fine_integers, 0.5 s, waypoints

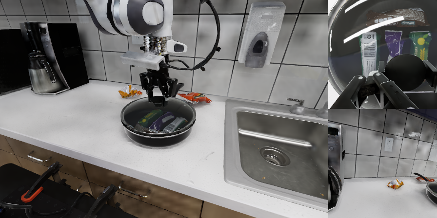R 490 -140 115, 0 0 -100, 25 97 0, 59. Camera 9 -335 362, 83 30 -47, 34 -94 1
48956,-14032,11522,3971,31120,11,5892

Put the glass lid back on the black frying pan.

48992,-14132,11100,3900,31205,-1,8726
